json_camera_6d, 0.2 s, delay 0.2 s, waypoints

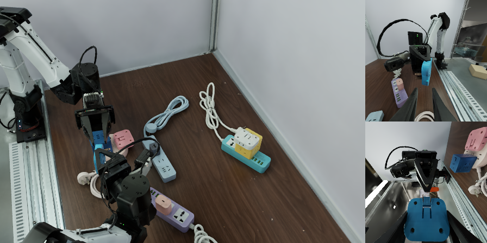R -197 97 855, -62 -57 54, -2 70 71, 65. L -216 47 905, 26 72 -64, -96 16 -21, 29. Camera 896, 0 -69 -73
{"right": {"position": [-0.197, 0.097, 0.855], "rotation": [0.786, -0.426, 0.447, -0.024, 0.703, 0.711], "gripper": 0.065}, "left": {"position": [-0.216, 0.047, 0.905], "rotation": [0.051, -0.677, -0.734, -0.964, 0.160, -0.214], "gripper": 0.029}}

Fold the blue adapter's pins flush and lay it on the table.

{"right": {"position": [-0.197, 0.098, 0.855], "rotation": [0.779, -0.433, 0.454, -0.024, 0.703, 0.711], "gripper": 0.024}, "left": {"position": [-0.217, 0.046, 0.904], "rotation": [0.040, -0.679, -0.734, -0.966, 0.163, -0.203], "gripper": 0.028}}
